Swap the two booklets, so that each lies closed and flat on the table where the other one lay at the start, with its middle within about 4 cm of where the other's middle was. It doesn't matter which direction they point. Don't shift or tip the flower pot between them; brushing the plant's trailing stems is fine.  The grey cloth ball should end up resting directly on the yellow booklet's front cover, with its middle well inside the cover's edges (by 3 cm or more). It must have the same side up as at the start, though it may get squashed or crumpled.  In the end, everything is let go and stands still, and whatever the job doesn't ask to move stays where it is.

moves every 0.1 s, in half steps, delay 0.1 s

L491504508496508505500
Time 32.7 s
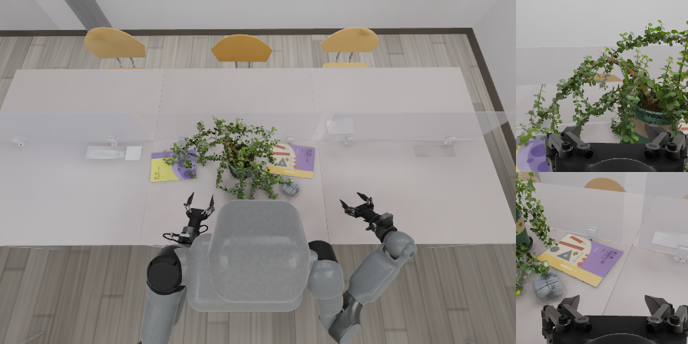C570 R604781327470559575593501536090e570758205 L439777330514526596599498486089e416726177

L482506516493514511500
L465506531489524521500
L459510540485534526500e380512565
L446510550483538534500e361506587
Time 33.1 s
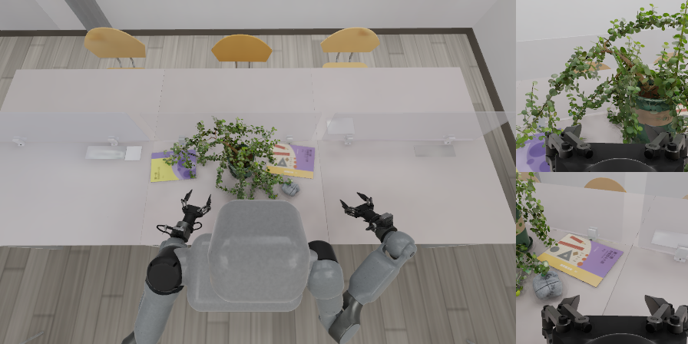C570 R604781327470559575593501536090e570758205 L435779334525536590596506471089e404727184

L441516553482542535500
L438512555482542535500
L433516556480540536500
L435516555482542535500
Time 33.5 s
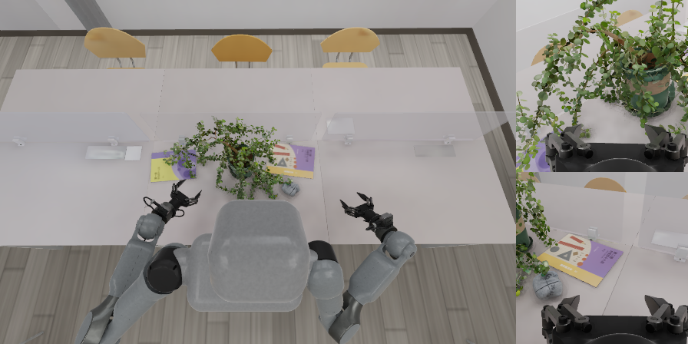C570 R604781327470559575593501536090e570758205 L424783343540556573578520441089e376725206

L433516556482542535500
L432518554480540536500
L435520555479540534500
L436522552479540534500
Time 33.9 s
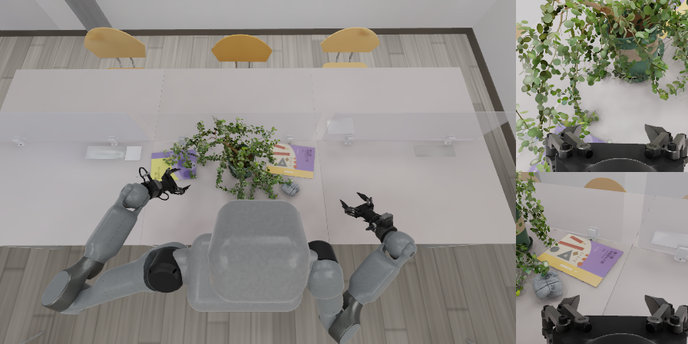C570 R604781327470559575593501536090e570758205 L412787354543576549549526417089e356707237

L432522549478540537500
L431524548478542537500
L431528545477542538500
L439530545477540535500
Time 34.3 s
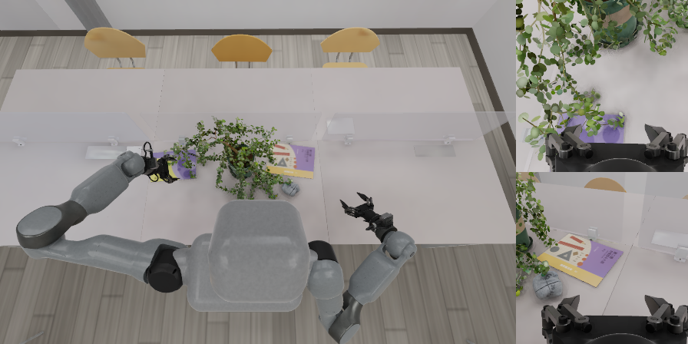C570 R604781327470559575593501536090e570758205 L401790364534591523514520403089e356673276

L447522552479542534500
L449522551482542535500
L450520552483542534500
L451524554499544529500
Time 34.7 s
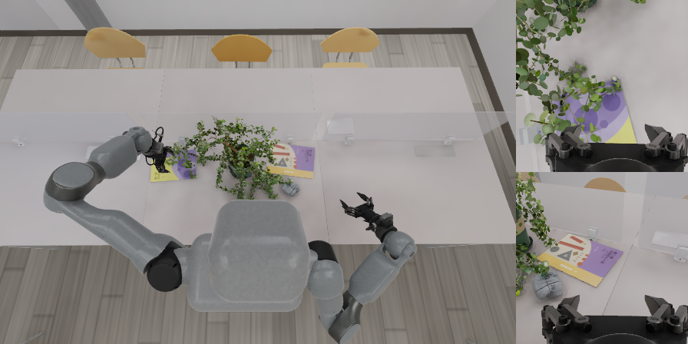C570 R604781327470559575593501536090e570758205 L391795373514599501479503402089e371664303

L453524560518546522500
L460528549522546520500
L466528547522548520500
L476528545519550519500
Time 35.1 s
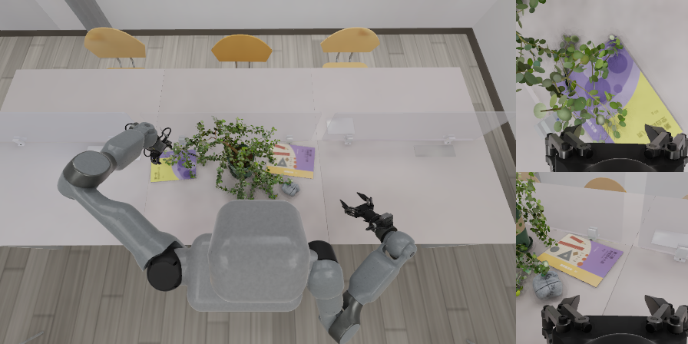C570 R604781327470559575593501536090e570758205 L381799386497599511446508416089e377665311

L474530542519550519500
L477530543521550518500
L476530541521548518500
L477530543519548519500
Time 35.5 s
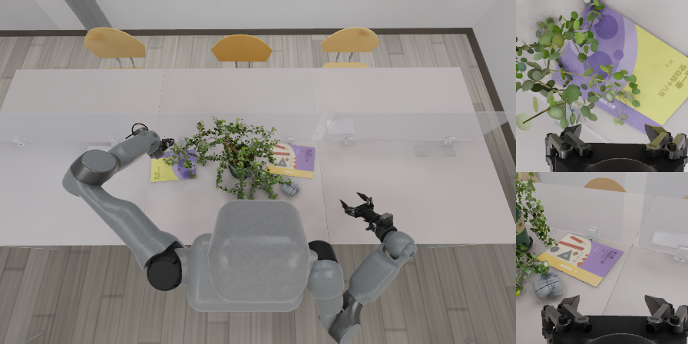C570 R604781327470559575593501536090e570758205 L376804397491595530417510445089e379668314

L476530545520548521500
L476530541521546518500
L479530534518544517500
L479536530513528513500
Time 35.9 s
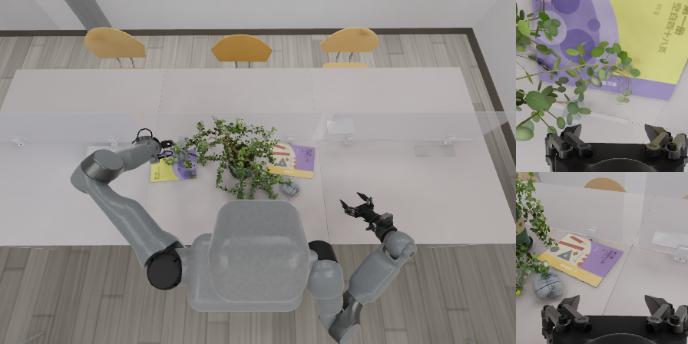C570 R604781327470559575593501536090e570758205 L372810408493587549401502483089e381675318

L485544528507516507500
L493552523502508503500
L495552519
L500532512
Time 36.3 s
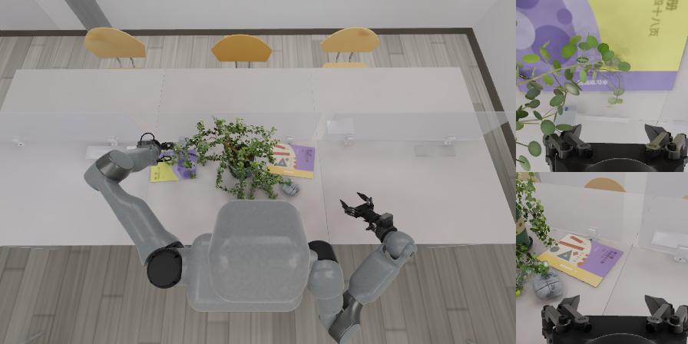C570 R604781327470559575593501536090e570758205 L370819412494585552400499490089e383683321

L498510504
L500498504
L502498503
L502498503
